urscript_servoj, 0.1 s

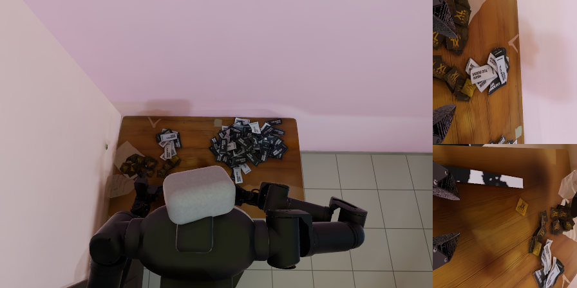R joints -12 -67 69 -135 -26 27 0, 190 -49 57, 22 66 -72, 95 -30 1, 49. L joints 59 13 4 -144 12 26 2, 274 230 116, 82 -11 -57, -13 -99 1, 92. Camera 41 -44 1268, 31 0 -95, 1 -100 1
servoj([-0.2015, -1.1702, 1.2127, -2.3631, -0.4590, 0.4796, 0.0078]) # right
rq_move(120) # right
servoj([1.0245, 0.2260, 0.0706, -2.5174, 0.2069, 0.4491, 0.0393]) # left
rq_move(0) # left

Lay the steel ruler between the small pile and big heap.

servoj([-0.1703, -1.1072, 1.2960, -2.3978, -0.3530, 0.5383, -0.0125]) # right
rq_move(121) # right
